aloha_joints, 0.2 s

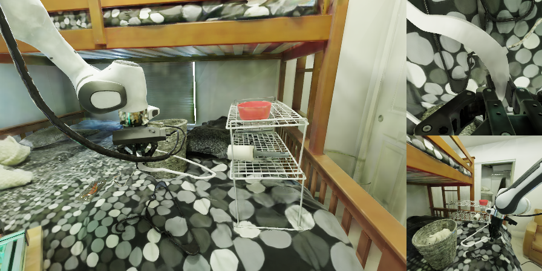R joints -10 -9 29 -150 28 148 -74, 430 168 205, 7 21 -98, -94 35 0, 18. Camera 226 -487 511, 57 77 -30, 80 -60 -1
[-0.176, -0.155, 0.515, -2.611, 0.486, 2.585, -1.285, 0.20]

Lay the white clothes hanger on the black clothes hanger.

[-0.173, -0.036, 0.518, -2.646, 0.530, 2.747, -1.321, 0.00]
